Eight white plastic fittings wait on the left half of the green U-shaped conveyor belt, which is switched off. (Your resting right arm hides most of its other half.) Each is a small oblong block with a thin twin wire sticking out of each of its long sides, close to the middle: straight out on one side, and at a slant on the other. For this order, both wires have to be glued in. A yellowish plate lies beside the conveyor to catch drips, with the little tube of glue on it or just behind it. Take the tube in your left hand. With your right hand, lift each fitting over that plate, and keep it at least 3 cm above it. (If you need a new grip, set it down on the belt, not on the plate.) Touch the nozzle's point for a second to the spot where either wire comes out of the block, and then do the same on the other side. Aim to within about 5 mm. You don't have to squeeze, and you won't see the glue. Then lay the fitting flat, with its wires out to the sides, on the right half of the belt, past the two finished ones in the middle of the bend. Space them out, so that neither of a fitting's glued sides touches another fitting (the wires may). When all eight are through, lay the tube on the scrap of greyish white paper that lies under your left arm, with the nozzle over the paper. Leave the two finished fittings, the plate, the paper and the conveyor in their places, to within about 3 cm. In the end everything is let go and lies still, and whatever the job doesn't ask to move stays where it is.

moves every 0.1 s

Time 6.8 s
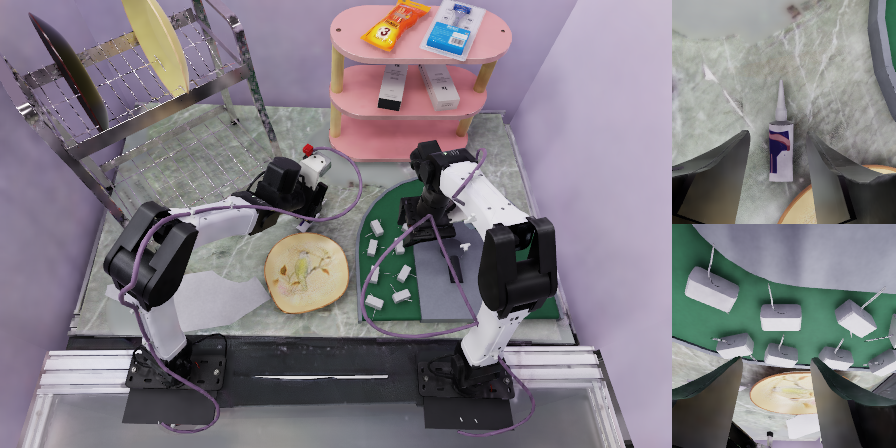C561 R549720367499600500511500401057 L496724393551560561577499436048

R499500495
R500500496
R501499496
R501499498
hold
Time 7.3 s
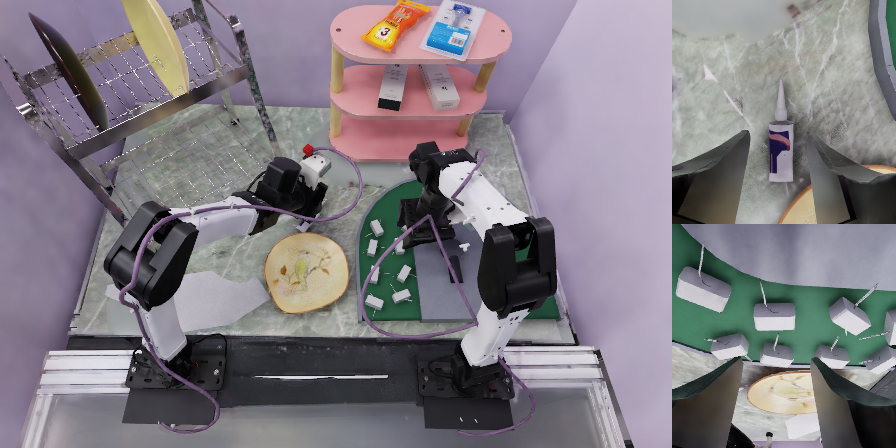C561 R549720366500600498510498401057 L496724393551560561577499436048

hold
R500499502
R500499502
R500499502
R500499502
R500499502
R500499502
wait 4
R500503501 L500503500
R499507501 L500507500
R498515502 L500515499
R498523502 L501523499
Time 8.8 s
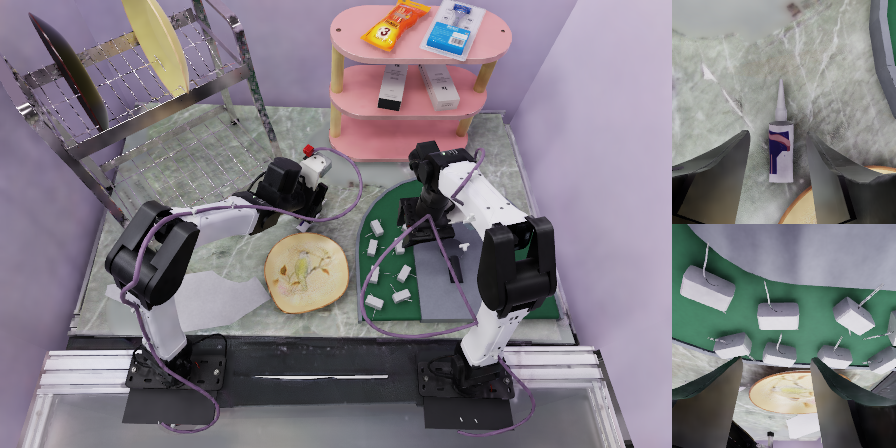C561 R548721367499600499510499400057 L496725393551561561577499436048

R498529500 L501527499
R498532497 L500530497500499500500
R498528497 L499527496
R498525497 L500523496
R498521497 L500518497
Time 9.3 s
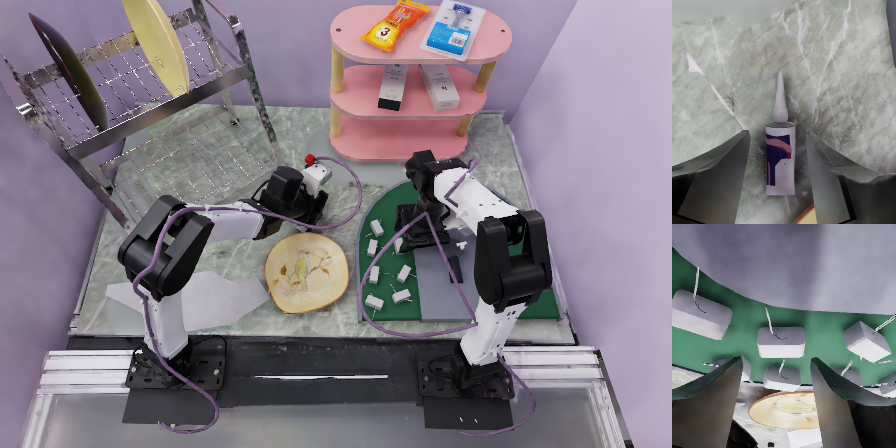C561 R548729367499600499510499400057 L496733393551562560577499437048

R498519497 L500516497
R499516496 L500513496
R499514495 L500512495
R499512493 L499510495
R499510493 L499509495
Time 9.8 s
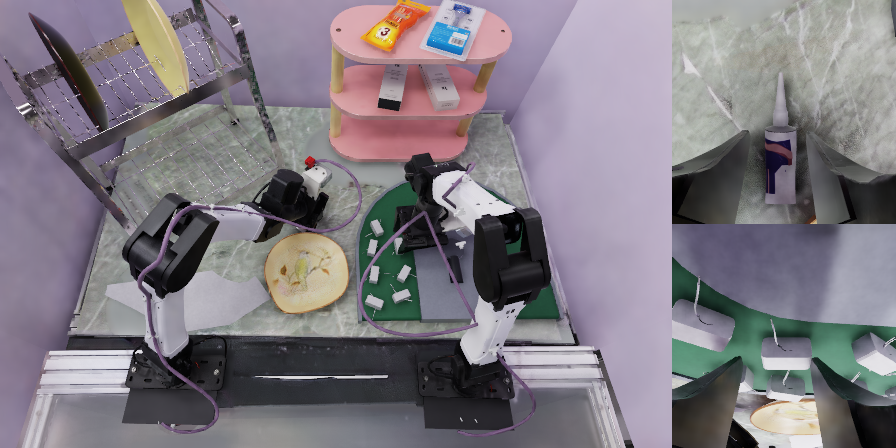C561 R548731368499600500510500400057 L496735394551560561577499437048

R500510492 L499509494
R500509492 L498509494
R500509492 L498509493
R500507493 L499508494
R499504496 L500505496
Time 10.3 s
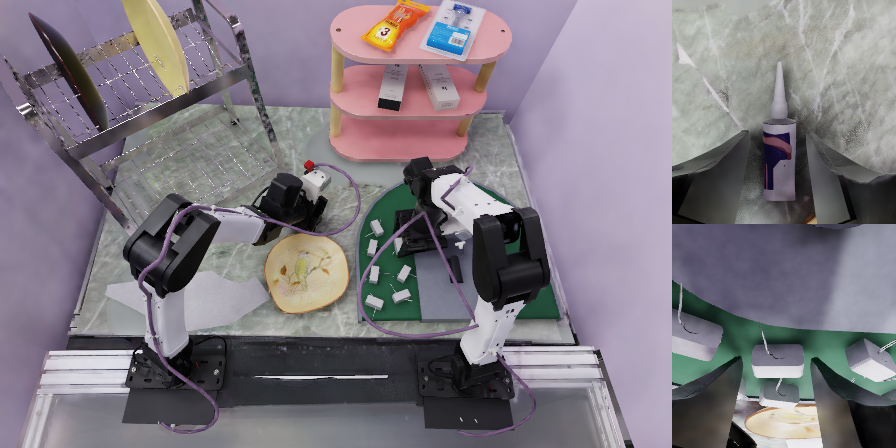C561 R548733367500600498510498401057 L496738392551561561577499437048

R500502499
hold
hold
hold
hold
hold
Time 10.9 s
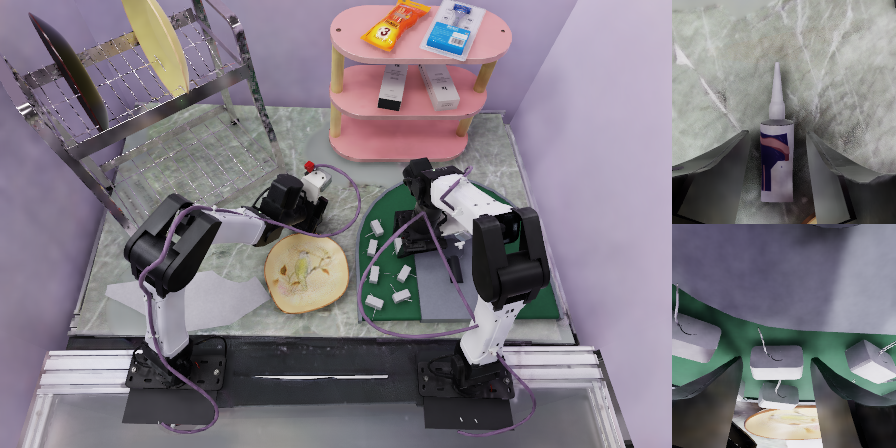C561 R548734367500600498510498401057 L496738392551560561577499437048

R500500500500499500460 L500500500500500500460
R500500500500499500460 L500500500500500500460
R500500499500499500460 L500500500500500500464
R500500500500499500463 L500500500500500500475
R500500500500499500463 L500500500500500500475
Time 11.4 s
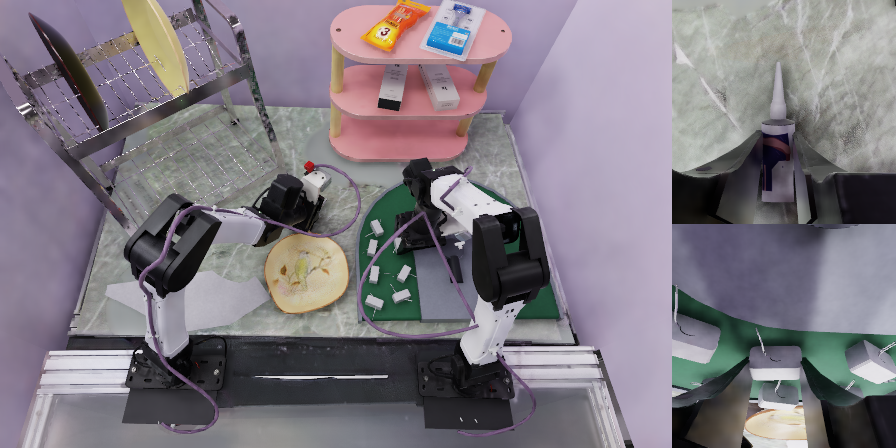C561 R548734367500600498510498401038 L496738392551560561578499437026

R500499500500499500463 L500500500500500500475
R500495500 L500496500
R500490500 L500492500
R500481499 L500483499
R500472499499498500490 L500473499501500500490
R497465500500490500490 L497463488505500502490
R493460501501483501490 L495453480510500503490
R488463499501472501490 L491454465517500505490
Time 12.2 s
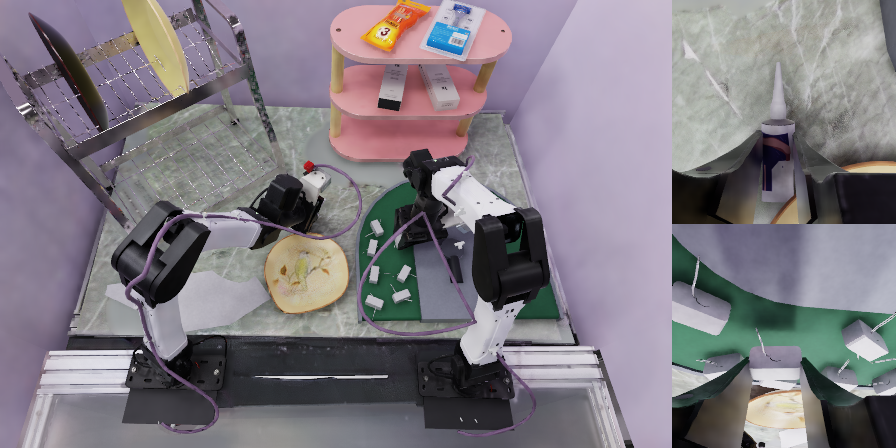C561 R547727367500600498518498402038 L495731388550559563578502437026

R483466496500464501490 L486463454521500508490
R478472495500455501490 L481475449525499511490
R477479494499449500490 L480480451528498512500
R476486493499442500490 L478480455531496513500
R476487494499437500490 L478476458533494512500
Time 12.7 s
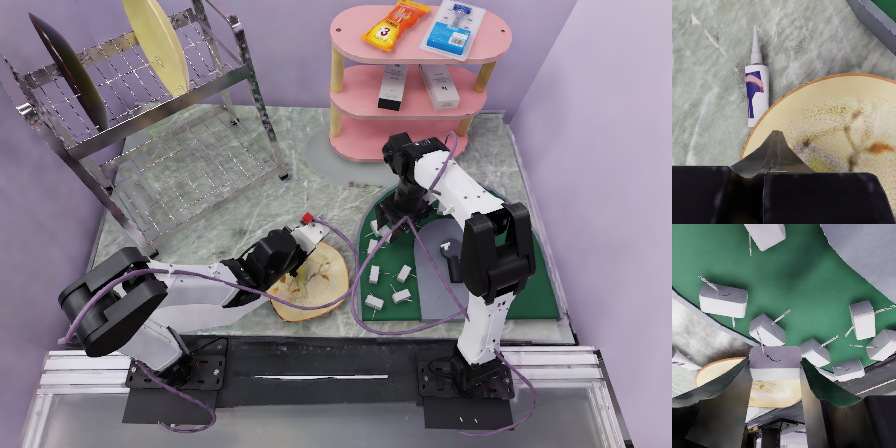C561 R538720367499600498566499425038 L489727362546549574572529437000

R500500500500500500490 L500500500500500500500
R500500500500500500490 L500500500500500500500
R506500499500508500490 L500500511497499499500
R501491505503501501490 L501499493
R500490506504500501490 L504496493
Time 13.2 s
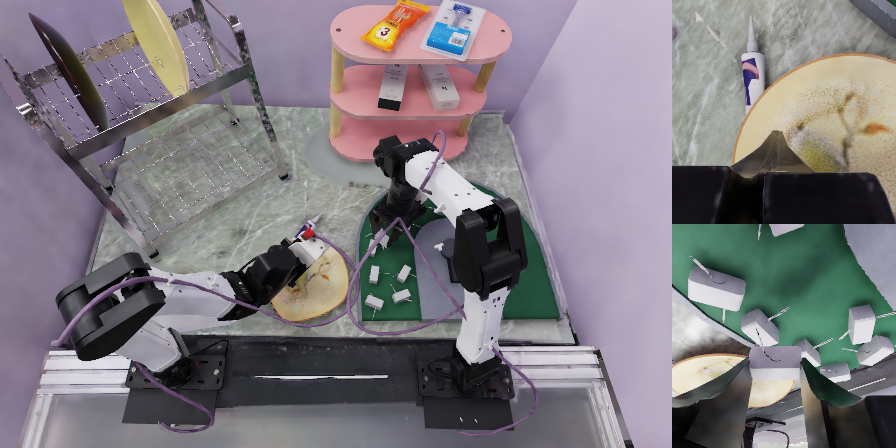C561 R537722365500600494572496431038 L489729359545547576570533437000

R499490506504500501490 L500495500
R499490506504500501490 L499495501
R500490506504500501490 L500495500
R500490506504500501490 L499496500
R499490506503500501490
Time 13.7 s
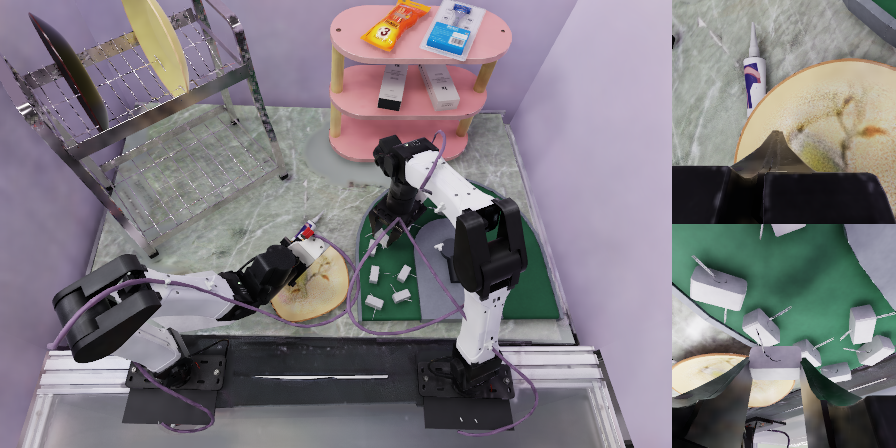C561 R536722365500600495572497431038 L489727360546546576571533437000

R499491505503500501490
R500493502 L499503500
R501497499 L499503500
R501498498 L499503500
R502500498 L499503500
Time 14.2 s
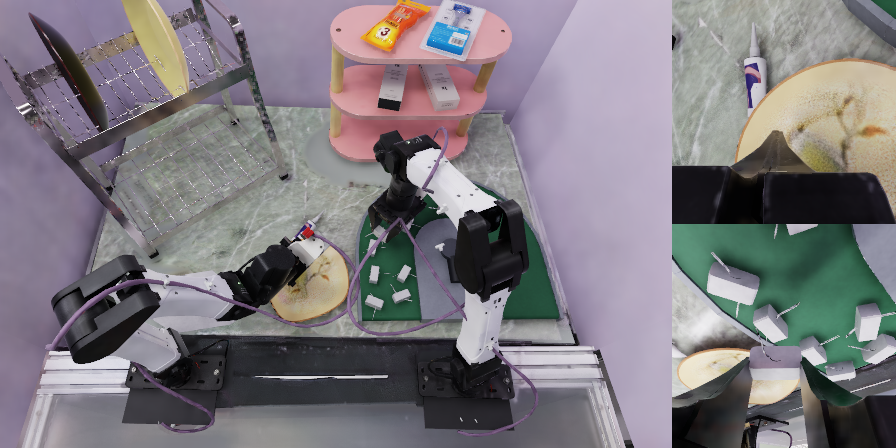C561 R536720367499600498572500431038 L489727359546546576571533437000

R502501498
R502501498
R502501498 L501500505496499499540
R501501498 L502498509493497498540
R501501498 L505492523488495496534
R501501498 L510484536485492492500
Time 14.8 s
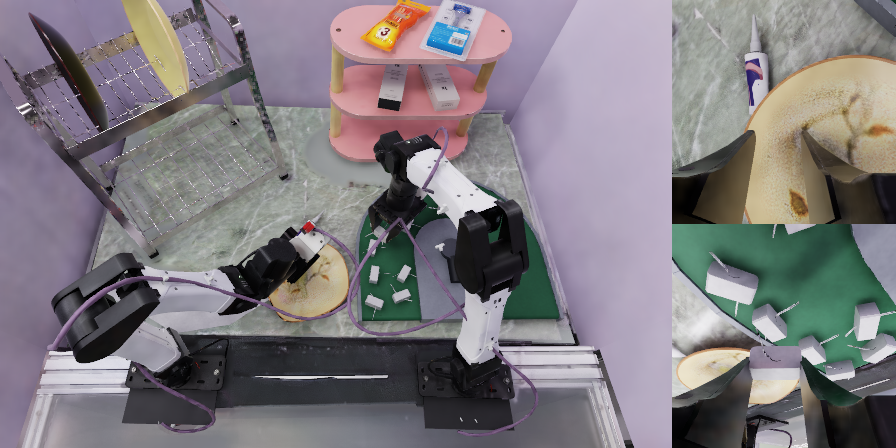C561 R536719366499600498572499431038 L489727363544551574572530437040

R501501499 L513485546481490490500
L513493547478489491500
R501502499 L511504538476490492500
L509510530476490493500
L506510517479491493500
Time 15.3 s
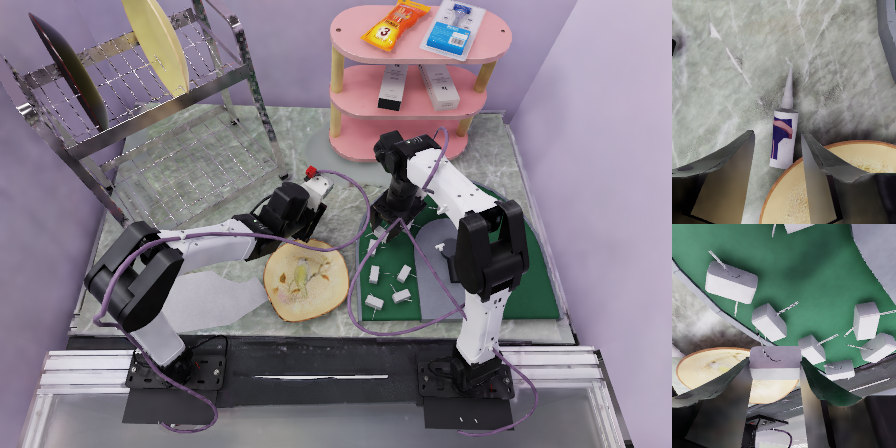C561 R536719366499600498572499431038 L492724382538563567582510444040

R501502499 L506507511482491494500
L505502504488494495500
L504499502493496496500
L503497501496497496500
L503495503498497496500
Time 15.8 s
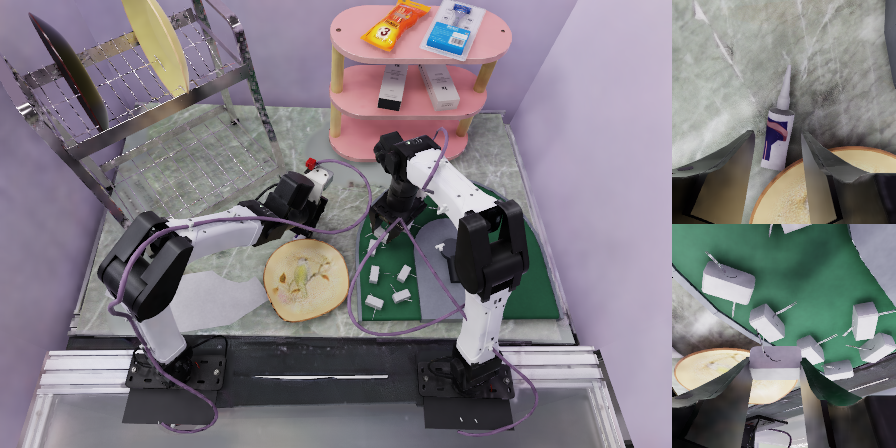C561 R536720366499600497572499431038 L493727382536571561585502447040

L503494505499497496500
L503493506500498497500
L503493506500498497500
L503495505
L502498502
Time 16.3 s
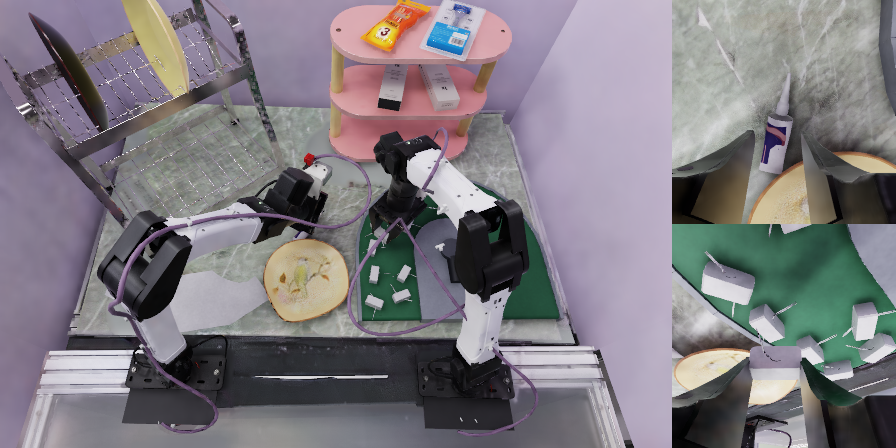C561 R536720366499600497572499431038 L494725384537570561586499449040

hold
hold
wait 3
L500503501
L500506502
L500514503
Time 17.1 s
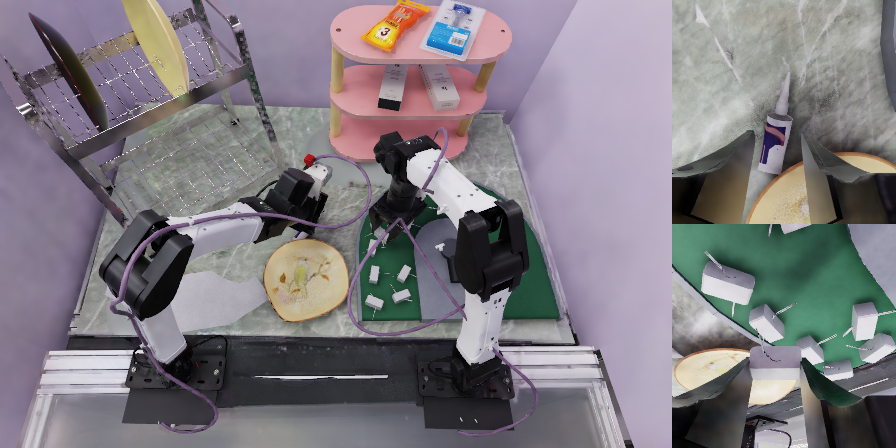C561 R536720366499600497572499431038 L494726383536571560586499449040

L500519505
L500521505502501500500
L500522503
L499521501
L499519500
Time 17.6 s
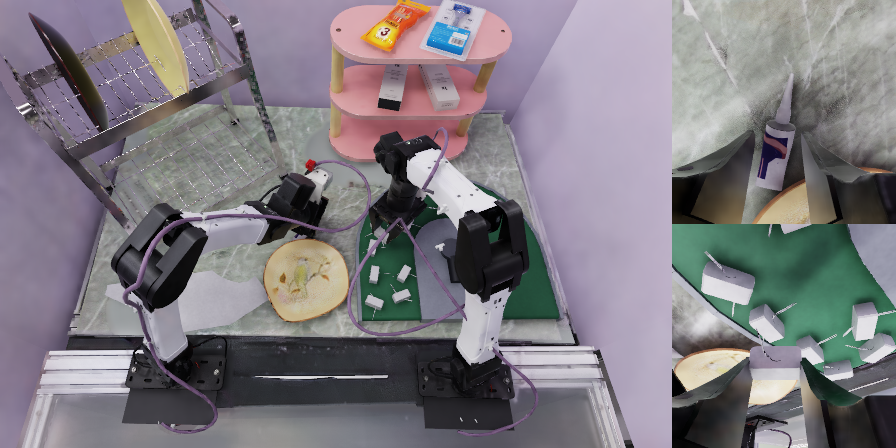C561 R536720366499600497572499431038 L494733385536571560586499450041

L499516500
L498514499
L498511499
L497510498
L497508498
